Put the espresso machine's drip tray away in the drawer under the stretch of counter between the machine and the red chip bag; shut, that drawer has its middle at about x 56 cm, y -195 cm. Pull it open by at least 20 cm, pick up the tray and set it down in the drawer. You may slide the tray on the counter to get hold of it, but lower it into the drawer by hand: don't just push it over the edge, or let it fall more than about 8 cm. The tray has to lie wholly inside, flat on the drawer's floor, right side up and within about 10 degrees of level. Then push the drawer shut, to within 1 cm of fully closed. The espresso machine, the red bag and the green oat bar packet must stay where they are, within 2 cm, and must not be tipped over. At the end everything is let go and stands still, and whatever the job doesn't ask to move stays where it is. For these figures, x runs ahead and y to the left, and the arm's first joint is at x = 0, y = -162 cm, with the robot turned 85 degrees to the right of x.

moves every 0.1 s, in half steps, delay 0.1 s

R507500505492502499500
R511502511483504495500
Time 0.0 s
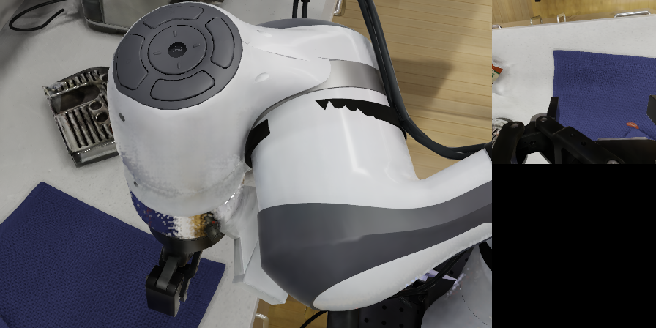C551 R485644335495597522467519408088e603544328

R522504518468506492495
R531502524456506489495
R540502527449506487494
R543500525444506488500
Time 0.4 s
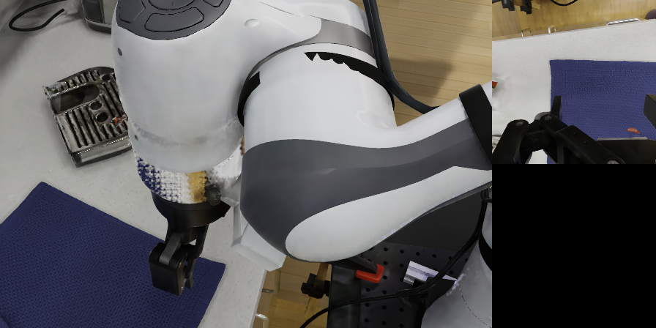C551 R487645338499600508463508407083e603544330

R543498522444506488495
R543498519443506489500
R545500525444508491493
R544504534443508492500
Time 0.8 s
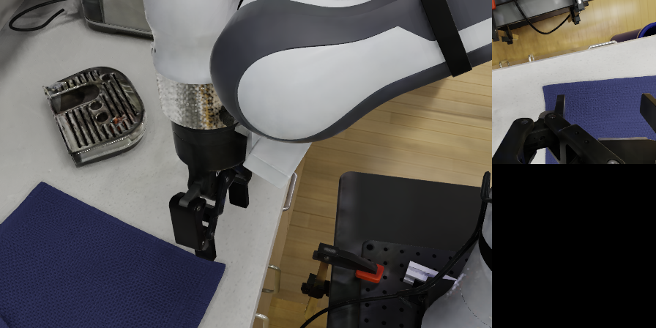C551 R493645343505598481458485411077e603544335

R547510547445508495493
R552516559448508498500
R544516552457508501500
R542518553464508503500
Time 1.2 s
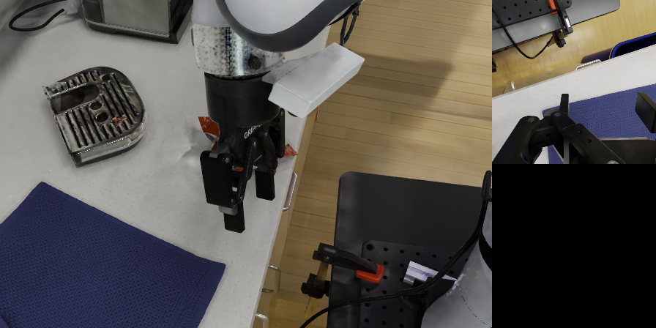C551 R501648351506590457452464420070e601543339

R542520556467508506500
R546524561468508508500
R537518550473506508500
R537520553476506509492
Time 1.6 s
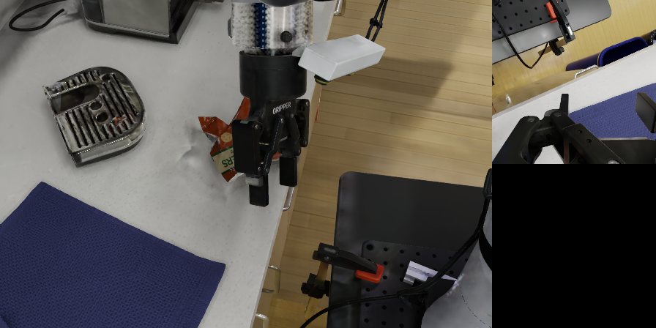C551 R508652360502583444449452428070e599542342

R537520557479506512492
R542524566479506512494
R535516557482506509500
R534518562483506511500
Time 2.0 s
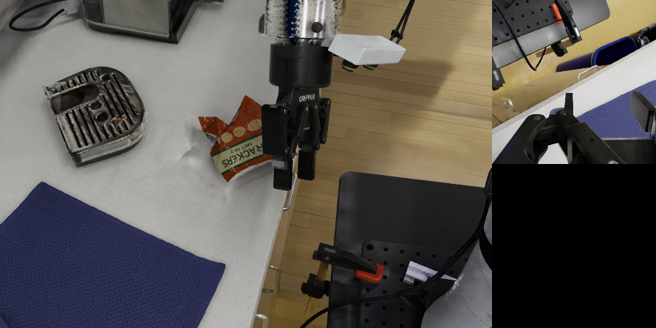C551 R514657368496577436449444435062e595542344

R534520565484506512500
R538524574483506514500
R532518564486506511500
R533522568487506513493
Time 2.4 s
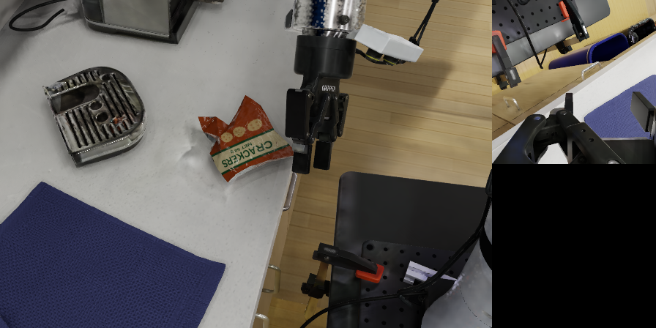C551 R520661377489572432450437441062e590541348

R533524571488506514493
R539528579488506514495
R533524568489506511500
R536526571492506512500
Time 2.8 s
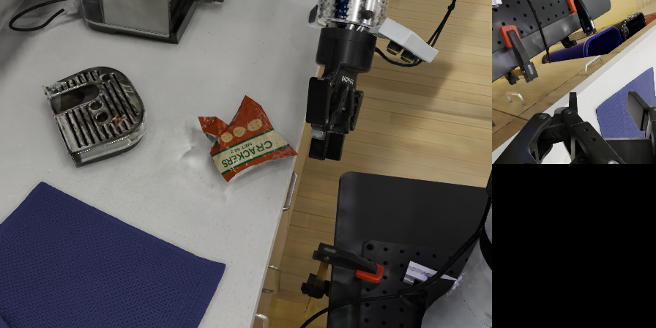C551 R526665385482568429452431446055e581541353

R536530574492506512500
R539534581491506515500
R535528570492504512500
R536534574493504513493
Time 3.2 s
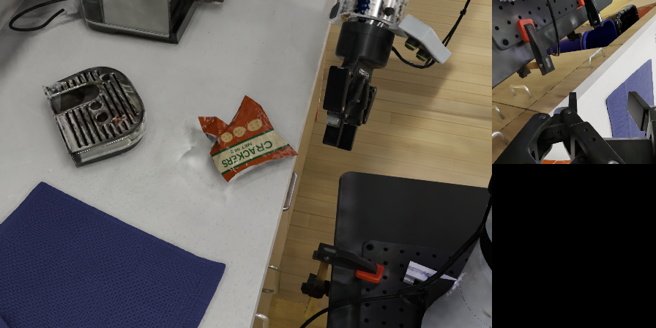C551 R532670396473564428454426451055e566543360

R535536577493506513493
R539540584492506516494
R531534572493506513500
R530540573491506515500
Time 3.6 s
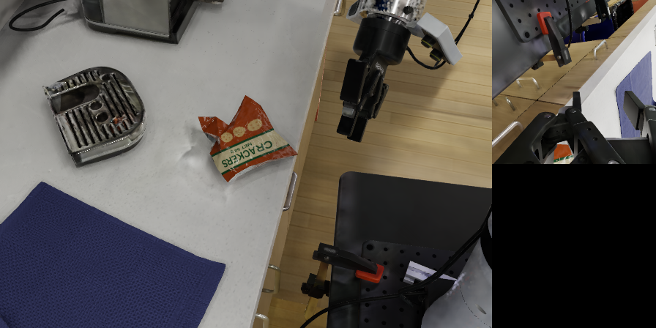C551 R538675405466560428457422455048e554550370

R527544576490506516500
R529548582489508519500
R525540570492506516500
R523546571491506517492
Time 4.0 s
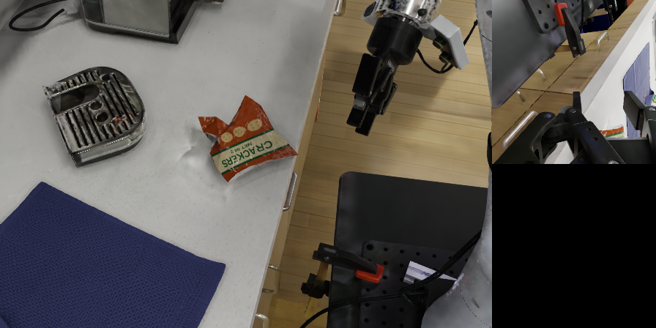C551 R542681413460556427460418459048e548558381

R518548575491508520492
R517554583490510523495
R517546570492508519500
R512554567491510520500
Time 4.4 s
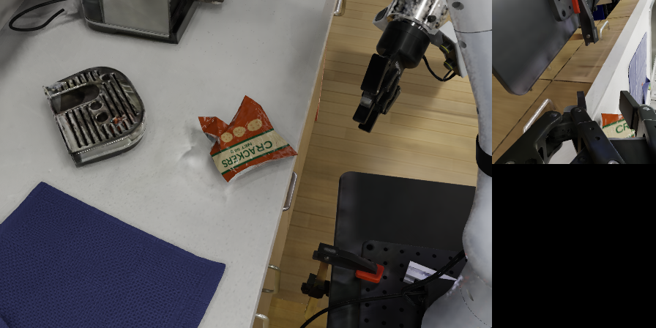C551 R545688422453550427464414464040e547569394

R504560566489512521500
R496568572489514524500
R497556561491510520500
R484562548491510520500
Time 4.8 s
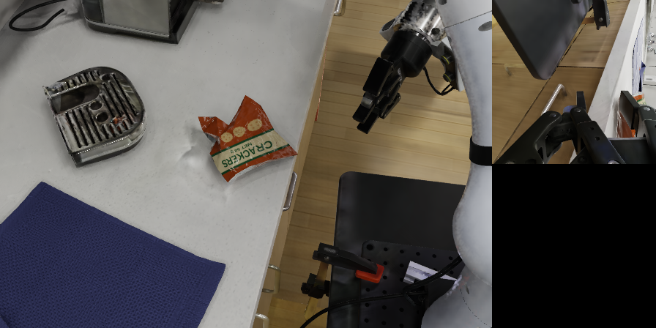C551 R547697430444543429468410471041e551581404

R470566539491512520500
R456572535492514522500
R464558529491510517500
R460558524491512517500
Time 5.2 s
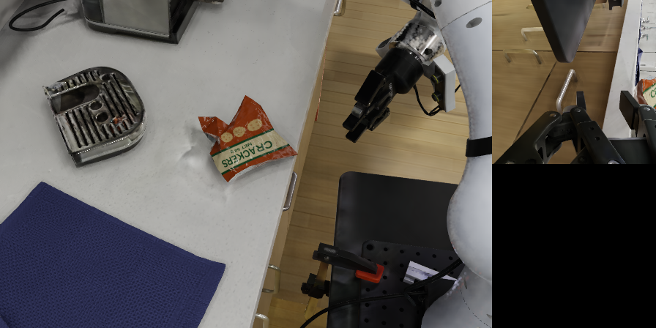C551 R543707434437536431473407476041e555593411

R459554522490512516500
R456550522491512515500
R461544521490512513500
R469532519492510509500
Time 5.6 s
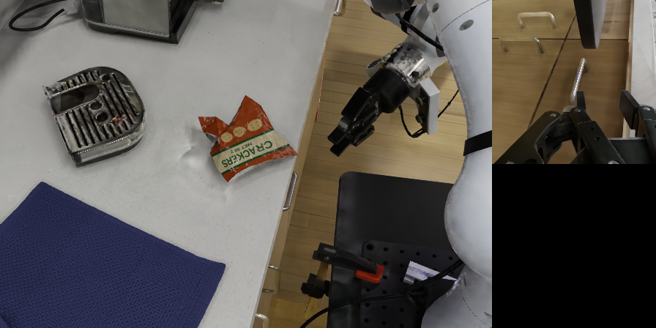C551 R537717434431529433479404480041e557602415

R475524520492510509500
R479516522493508508500
R481512521493508508500
R482510519495508507500
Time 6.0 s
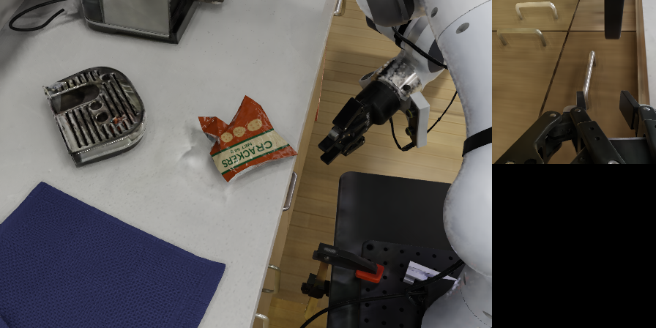C551 R534722435428525435481403483041e558608416

R484508518494508505500
R484508518494508505500
R484508518494506505500
R485506517494506505500
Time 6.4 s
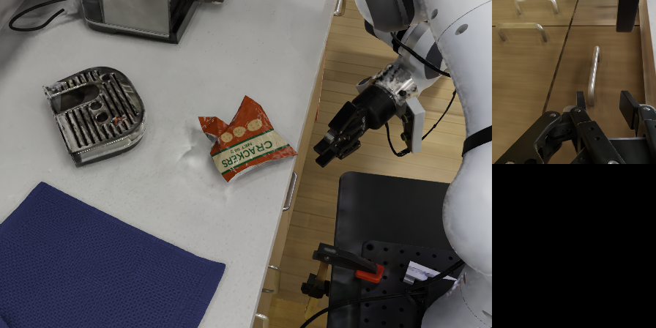C551 R532724435427524436482403485041e558611417

R490502516495506504500
R492498516495506504500
R495494517497504502500
R495492517497504502500
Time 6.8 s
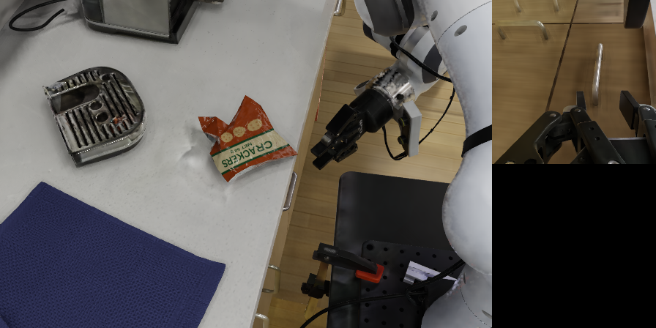C551 R531726435426523436483403485041e559612417

R495492517497504502500
R497494512
R499496508
hold
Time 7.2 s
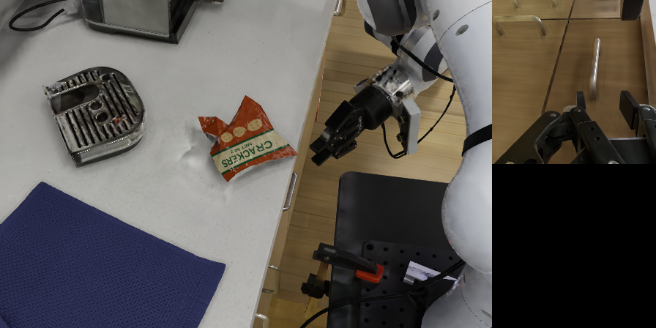C551 R530725437425522437483402486041e560613417

hold
hold
hold
hold
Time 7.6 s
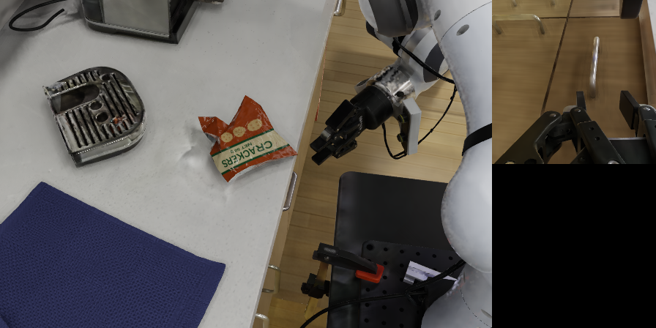C551 R530725437425520438484402487041e560613417

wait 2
R487504487
R474510477
R460516465
R451522454
R450528453
R452528452
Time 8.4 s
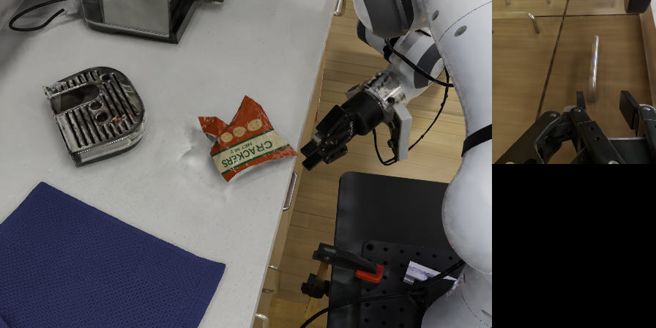C551 R525726434425518437485402489041e558614417

R470520465505500496460
R487512477506502498460
R499506488506502498463
R505504493508502497474
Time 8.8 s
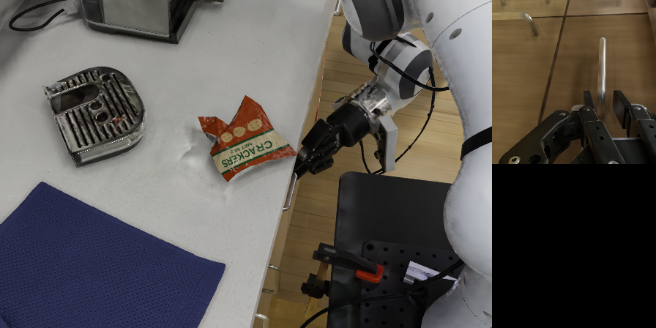C551 R519729430425518436485402490022e555614416

R505504493508502497484
R505504493508502497491
R505504493508502497491
R505504493506502498491
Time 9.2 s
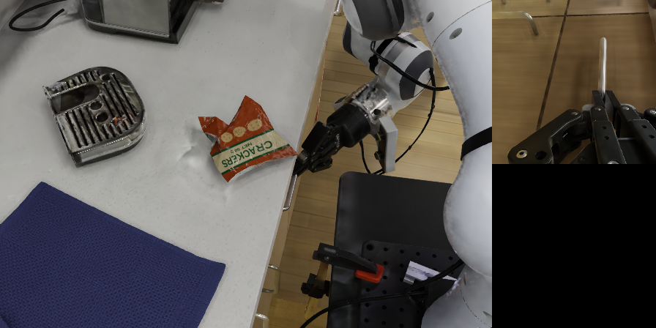C551 R519729430425518437485402489009e555613416

R505504493
R505504493
R505504493
R503504495
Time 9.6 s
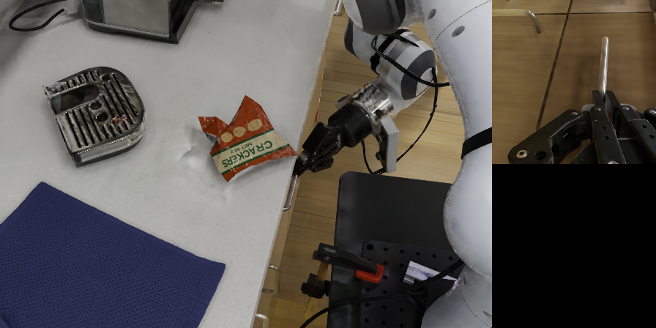C551 R519729429424520438484402487009e555611416

R523504490
R543504484
R571504477
R596504470
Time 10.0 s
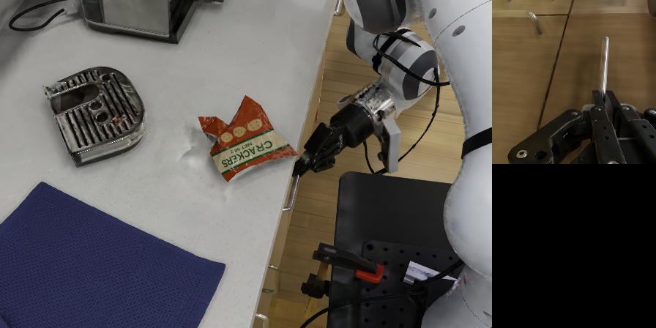C551 R521729429424521439484402486009e555611416

R586504473
R594504471
R596504470497496500491
R586504473497494500491
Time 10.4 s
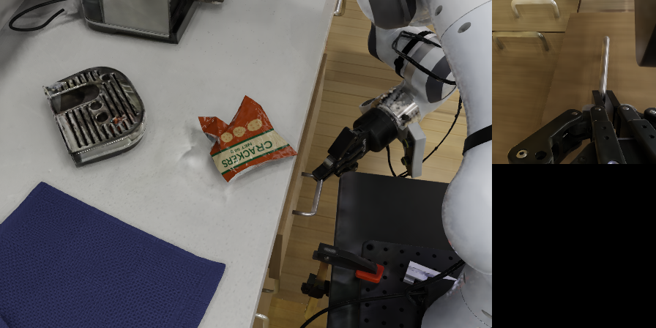C551 R534729426423522440484402486009e560610417

R577504475497494500491
R565504476496494501491
R558504480496494501491
R540504483496494501514
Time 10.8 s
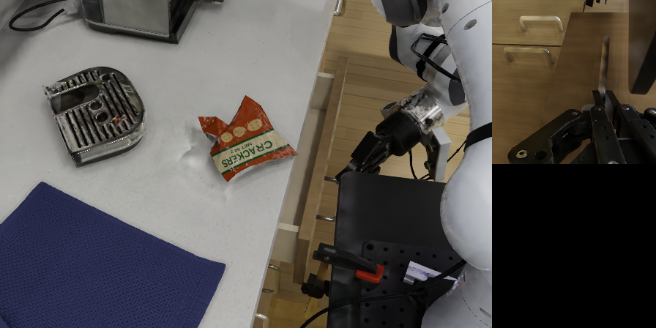C551 R542729424423522440483402486009e563610418

R527504486496494501510
R518504488496494501510
R508502497497496502500
R504500502498496504500
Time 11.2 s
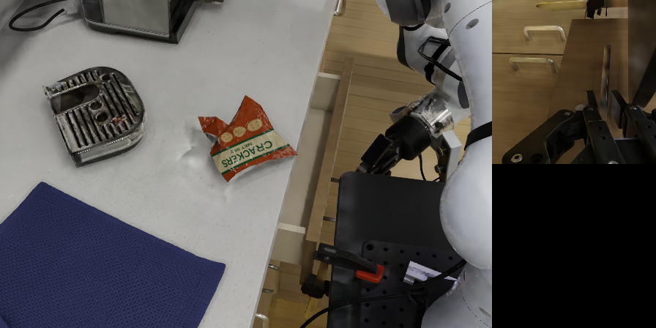C551 R546729421424522439482403487020e565610418

R504498505498496504500
R502498506498496504500
R501498507
R501496507
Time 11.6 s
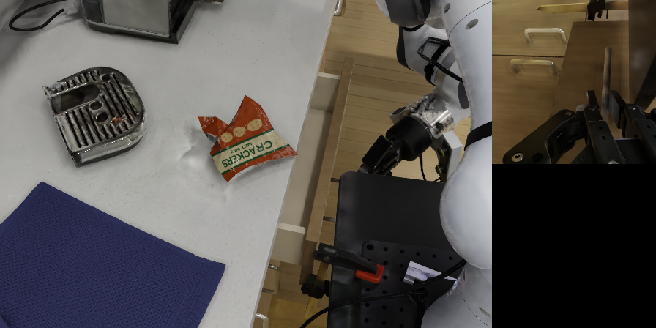C551 R546730421425523438482403486019e565610418

R501496504
R501496502
hold
R509498521
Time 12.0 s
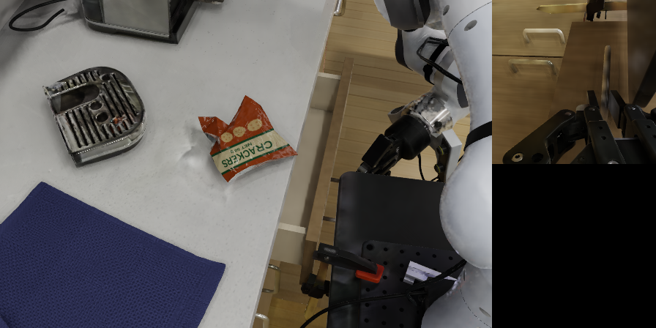C551 R546729422425521437484402487019e565612418

R516498543
R522486559509496495500
R522478567517494492500
R516462556527490486495
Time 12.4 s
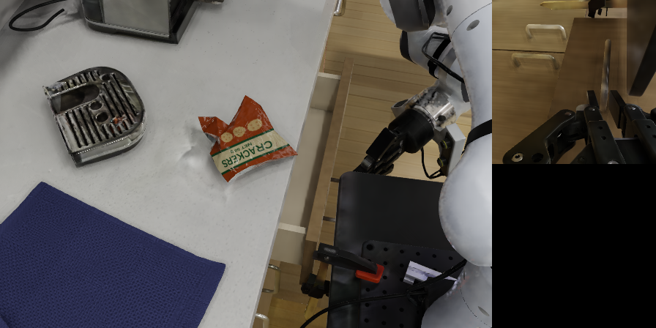C551 R549729427425522437485403484019e567612418

R508448545536486481500
R503440533545484480493
R496434521549482479500
R493432511552482479495
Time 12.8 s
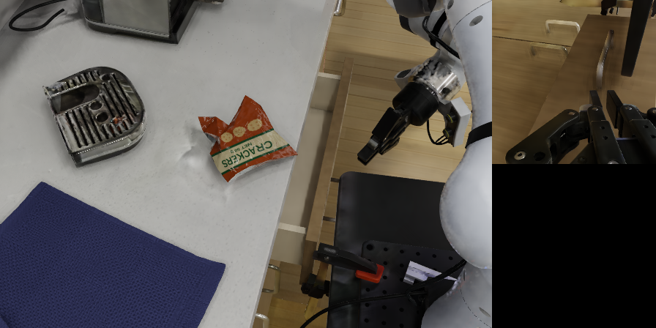C551 R553723437433539437480409465011e564602416

R492432503552484479500
R494434502552486479495
R493436501552486482500
R491440502552488482494
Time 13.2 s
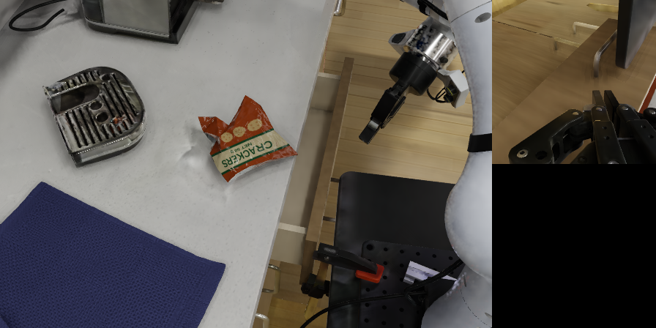C551 R553716441442558442476420445007e557588410

R488442504552488482500
R485446507551488480495
R482450509551488480500
R476454514551490480500
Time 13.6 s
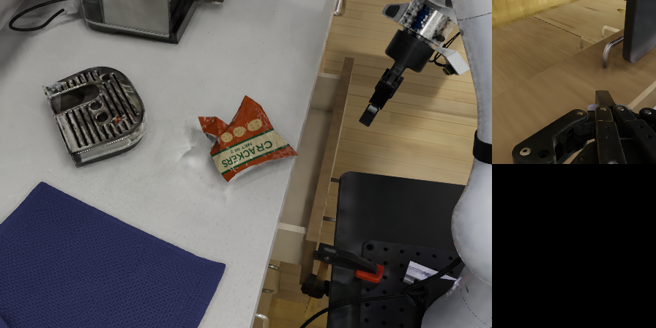C551 R552710446453575454474438425001e552574400

R474458515552490479500
R471464521552492479500
R469468522549492479500
R464474526549494479500
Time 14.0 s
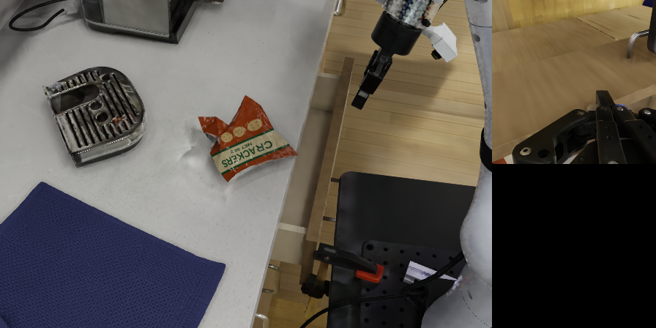C551 R549707453465589472474462411000e548564389

R466478524546496481500
R474482513536498487500
R476486509530502489500
R479486509528504490500
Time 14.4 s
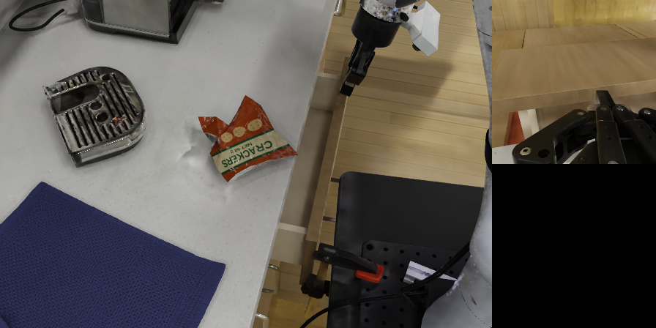C551 R544705459477597489476483404000e545560382

R482488509527504492500
R479486506523504494500
R482486499519504498500
R485486497519504498500
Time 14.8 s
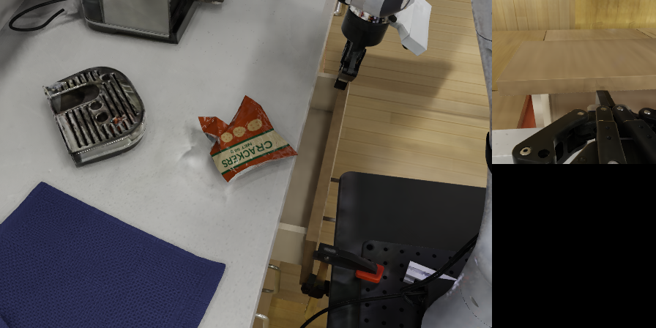C551 R542705463482598499477495403000e543559380

R488486497519504498500
R488486497519504498500
R486486496516504498500
R490486490513502500500
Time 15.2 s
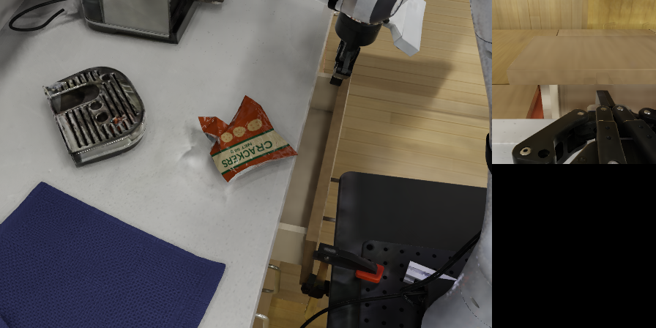C551 R540705466485599506477502403000e542559379

R494486487508504501500
R498488484507504502500
R499488483507504502500
R499488483507504502500
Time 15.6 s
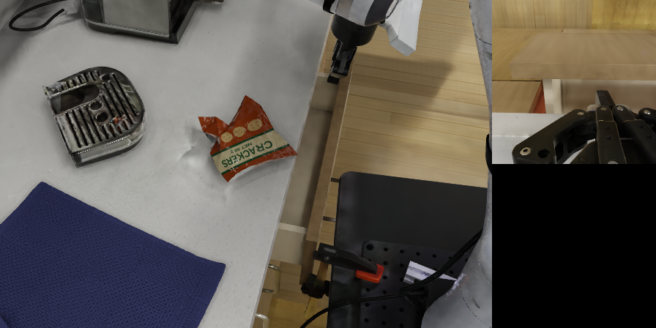C551 R539705466486599507477504403000e542559379

R499488483507504502500
R498488481505502503500
R496490485
R498492491
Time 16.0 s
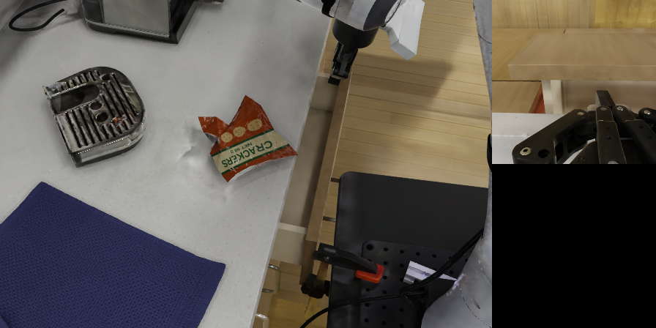C551 R539704465486598510476506403000e542558378

R500494497
hold
R501502504
R501504504
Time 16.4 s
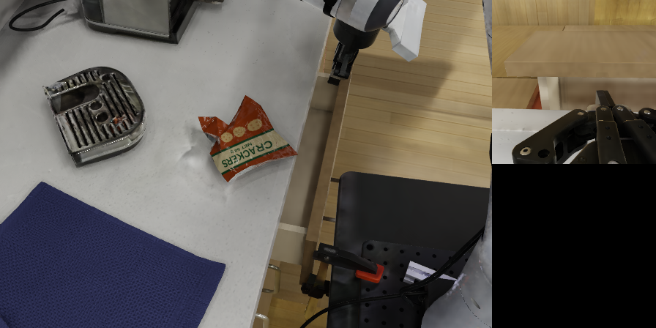C551 R539702464484598511476507403000e544557376

R501504504
R501504504
R502504506
R502504506
R501504504
R501504504
R502504506
R502504506
R501504504
R501504504
R500504503
hold
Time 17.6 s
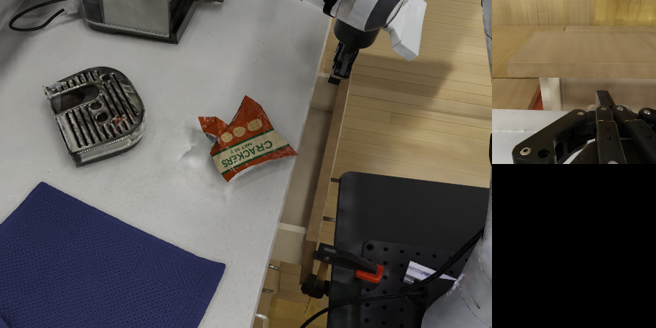C551 R539703464485598511476507403000e543557377

hold
hold
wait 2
R492520499
R486542501
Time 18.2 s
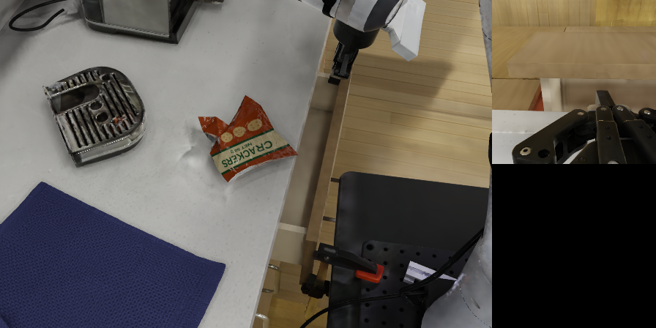C551 R539703464485598511476507403000e543558377

R485560504
R491572507
R508558507
R524540504
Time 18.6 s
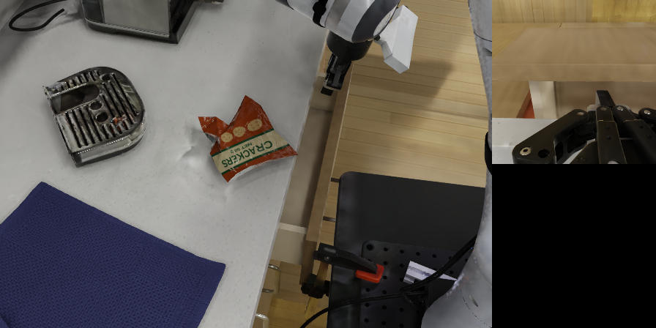C551 R537712463483598509476505403000e541561381

R537520501501502494500
R546504500499502496500
R568498489489504493500
R592498481483506491500
